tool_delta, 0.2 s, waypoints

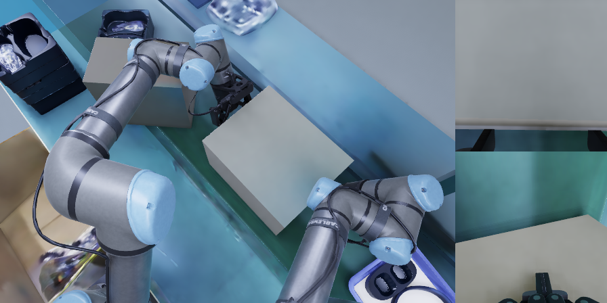R 268 883 221, -46 88 14, -72 -27 -64, 0. L 31 894 478, 27 86 -43, -73 -10 -67, 87. Camera 1026, 0 92 39, 100 0 0

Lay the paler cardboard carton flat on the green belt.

R506499517494499503501 L497499521493501498499
